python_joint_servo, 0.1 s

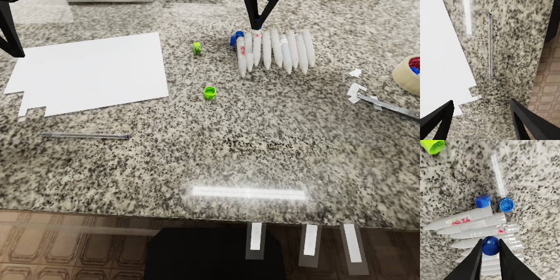R joints -110 18 116 -76 -109 20 77, 613 -67 55, -2 -1 -100, 94 -33 -1, 20. L joints 136 -63 -122 121 109 -41 -88, 388 265 119, 1 0 -100, -100 3 -1, 69. Torso joints 100. Base. Camera 220 27 258, 50 0 -87, 1 -100 1
right.servo_j([-1.913, 0.318, 2.016, -1.320, -1.909, 0.343, 1.352])
right.gripper.move(0.020)
left.servo_j([2.368, -1.107, -2.138, 2.107, 1.903, -0.708, -1.535])
left.gripper.move(0.069)
torso.move(0.100)
base.move(0.000, 0.000, 0.000)

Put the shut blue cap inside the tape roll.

right.servo_j([-1.923, 0.357, 2.023, -1.356, -1.895, 0.361, 1.348])
right.gripper.move(0.000)
left.gripper.move(0.070)
base.move(0.000, 0.000, -0.001)
